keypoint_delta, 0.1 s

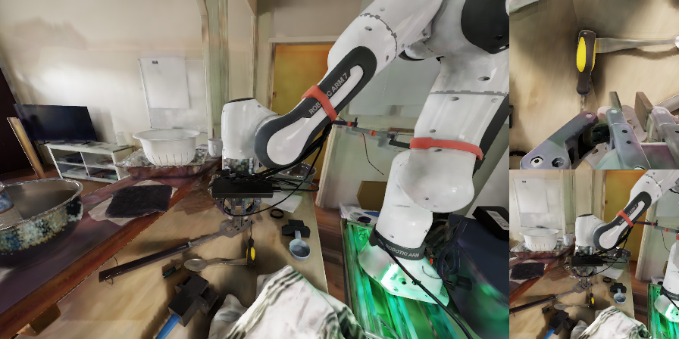R -37 343 418, -2 100 1, -100 -2 -10, 22. Camera 473, 2 38 93, 100 -4 0

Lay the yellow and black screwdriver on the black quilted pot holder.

R540536491520500493481500503
